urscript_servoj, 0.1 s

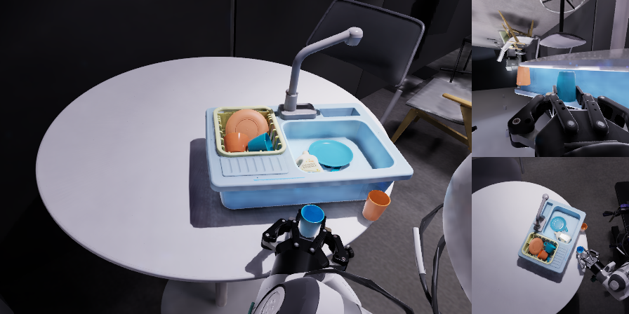R joints 48 46 -7 -115 -74 100 159, 524 127 46, 51 -84 -18, 85 52 -1, 40. Camera 328 465 502, 59 -48 -65, -61 -79 3
servoj([0.8334, 0.7980, -0.1154, -2.0013, -1.2866, 1.7490, 2.7743])
rq_move(140)

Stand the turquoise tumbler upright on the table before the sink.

servoj([0.8321, 0.8143, -0.1141, -1.9922, -1.2866, 1.7534, 2.7798])
rq_move(254)
